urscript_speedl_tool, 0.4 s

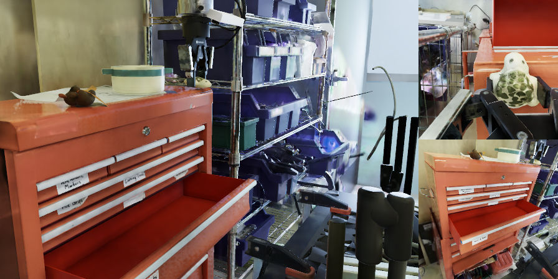R -33 80 1014, 0 100 -1, -45 -1 -89, 50. Camera 418, 0 22 97, 100 0 0

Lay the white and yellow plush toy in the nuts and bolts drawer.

speedl(in_tool([0.144, 0.008, -0.042, 0.06, -0.15, 0.00]), a=5)
rq_move(225)
